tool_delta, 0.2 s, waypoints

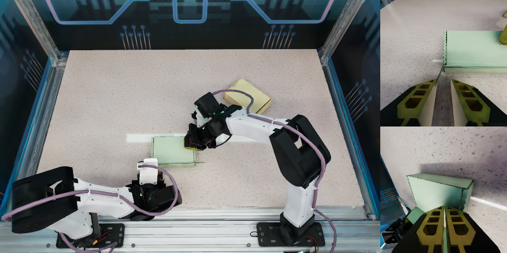R -4 898 446, -57 82 -2, 82 57 3, 0. L -125 918 353, -3 58 81, 100 1 4, 24. Camera 951, 0 86 50, 100 0 0

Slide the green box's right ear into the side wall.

R499503503498499501500 L502505498500500500499
